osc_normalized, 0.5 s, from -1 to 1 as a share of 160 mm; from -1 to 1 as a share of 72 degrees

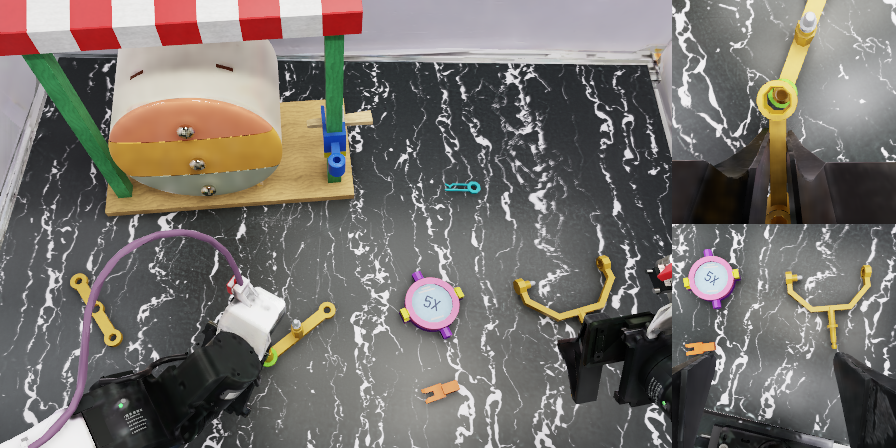R 175 -278 236, 80 17 -57, 21 -98 0, 89. L 170 128 76, 61 -31 -73, -46 -89 -1, 11. Camera -7 10 853, 44 1 -90, 3 -100 0

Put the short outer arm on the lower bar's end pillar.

[0.000, 0.000, 0.000, 0.000, 0.000, 0.000, -1.00, 0.000, 0.000, 0.000, -0.001, 0.001, -0.005, 1.00]
